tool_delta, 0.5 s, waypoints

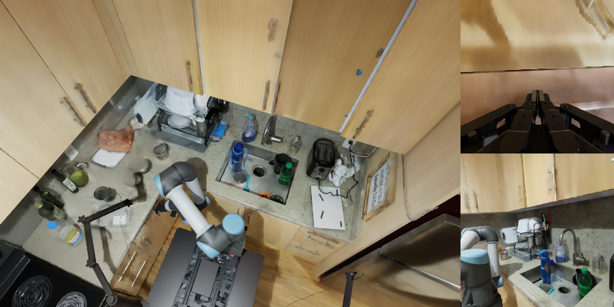R -530 1806 702, -76 63 11, -24 -12 -96, 1. Camera 1876, 0 84 54, 100 0 0

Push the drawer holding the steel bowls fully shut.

R495498503501500500499
